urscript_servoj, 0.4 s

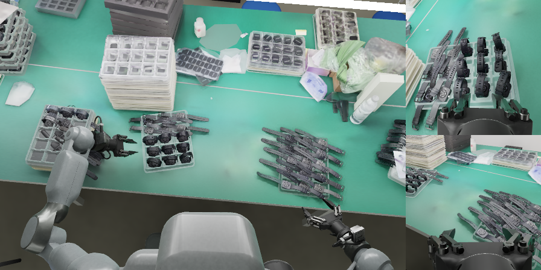R joints 83 -74 -85 117 3 -30 -80, 293 -452 223, 75 31 -59, 38 -93 0, 89. L joints 25 -44 2 -70 2 3 70, 561 261 124, 24 -58 -77, -97 -15 -19, 42. Camera 9 -21 1414, 43 -1 -90, 0 -100 1
servoj([1.4551, -1.2926, -1.4878, 2.0348, 0.0575, -0.5239, -1.3933]) # right
rq_move(0) # right
servoj([0.4417, -0.7725, 0.0413, -1.2242, 0.0432, 0.0549, 1.2188]) # left
rq_move(136) # left

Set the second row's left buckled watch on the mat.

servoj([0.3196, -0.8011, 0.1597, -1.1104, 0.0556, -0.0154, 1.2616]) # left
rq_move(146) # left
